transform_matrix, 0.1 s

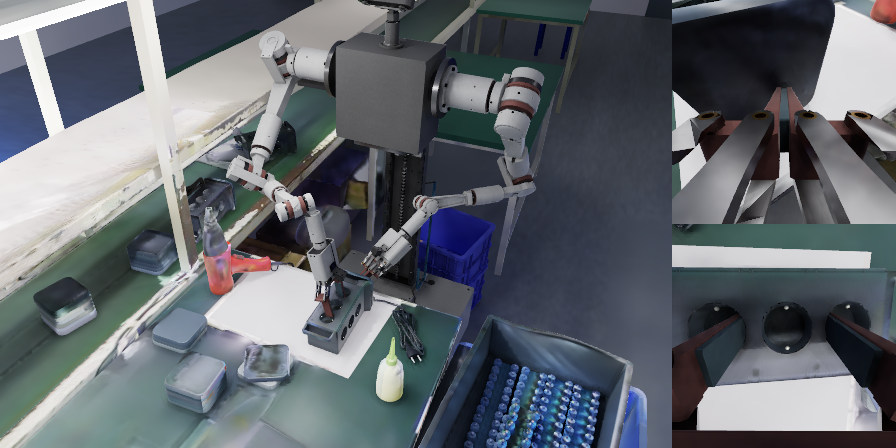R 461 69 89, 3 26 -97, 100 1 4, 65. L 309 60 55, 72 -40 -57, -48 -88 1, 0. Camera 1499 621 1166, -73 -39 -56, -47 88 0
right matrix: -0.015 0.999 0.034 0.461 0.966 0.006 0.258 0.069 0.258 0.037 -0.965 0.089; gripper: 0.065
left matrix: 0.499 -0.483 0.720 0.309 -0.268 -0.875 -0.402 0.060 0.824 0.008 -0.566 0.055; gripper: 0.000

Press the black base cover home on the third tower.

right matrix: -0.015 1.000 0.028 0.458 0.966 0.007 0.259 0.070 0.258 0.030 -0.966 0.089; gripper: 0.049
left matrix: 0.496 -0.472 0.729 0.311 -0.265 -0.882 -0.390 0.061 0.827 0.000 -0.562 0.055
